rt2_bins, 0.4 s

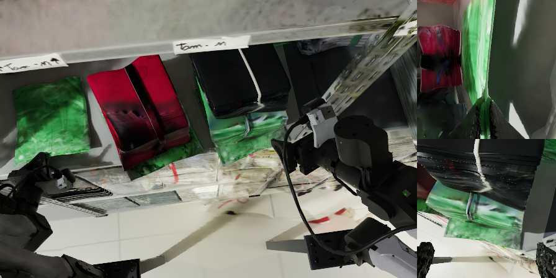R 249 -174 195, 67 37 -65, 40 -91 -11, 94. L 322 442 28, 94 -8 -33, -34 -8 -94, 10. Camera 54 33 824, 31 -4 -95, -13 -99 0

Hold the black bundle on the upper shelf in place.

0 128 128 128 128 128 128 0 128 127 129 128 127 127 255
